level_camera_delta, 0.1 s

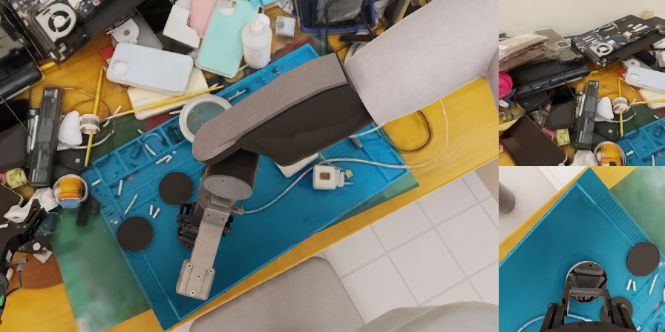R -84 745 142, -25 96 -11, -94 -21 26, 42. L -382 684 155, -18 58 79, 98 3 21, 70. Camera 810, 0 95 32, 100 0 0

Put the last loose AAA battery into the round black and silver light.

R507502556502541496497
